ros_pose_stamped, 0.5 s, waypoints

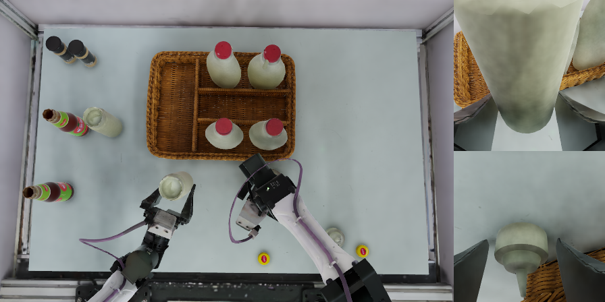R 325 -120 17, 0 -1 -100, 49 87 -1, 72. L 313 114 146, 93 -36 5, -36 -93 -3, 58. Camera 302 1 1008, 11 0 -99, 1 -100 0
right_pose: {position: {x: 0.3252, y: -0.1199, z: 0.0168}, orientation: {x: 0.253, y: 0.967, z: -0.005, w: 0.001}}
right_gripper: {position: 0.0718}
left_pose: {position: {x: 0.3126, y: 0.1144, z: 0.1457}, orientation: {x: 0.674, y: -0.134, z: 0.716, w: 0.122}}
left_gripper: {position: 0.0580}

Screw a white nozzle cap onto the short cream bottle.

right_pose: {position: {x: 0.3134, y: -0.1254, z: 0.0433}, orientation: {x: 0.261, y: 0.965, z: -0.023, w: -0.013}}
right_gripper: {position: 0.0424}
left_pose: {position: {x: 0.2971, y: 0.0771, z: 0.1336}, orientation: {x: 0.653, y: -0.225, z: 0.691, w: 0.211}}
left_gripper: {position: 0.0401}
